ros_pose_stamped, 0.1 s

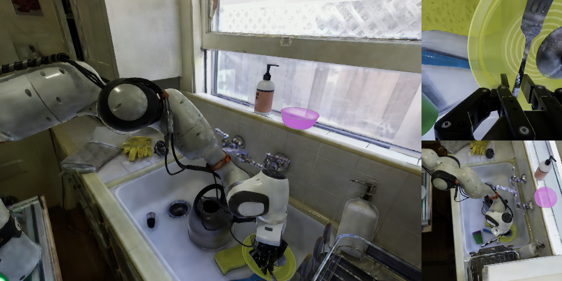R 585 -356 -129, -10 -17 -98, 95 -31 -4, 24. Camera 173 -534 559, 58 67 -47, 76 -65 1
pose: {position: {x: 0.5849, y: -0.3561, z: -0.1295}, orientation: {x: 0.803, y: 0.588, z: -0.092, w: 0.040}}
gripper: {position: 0.0245}

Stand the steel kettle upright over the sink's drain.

pose: {position: {x: 0.5838, y: -0.3550, z: -0.1275}, orientation: {x: 0.803, y: 0.588, z: -0.091, w: 0.038}}
gripper: {position: 0.0237}
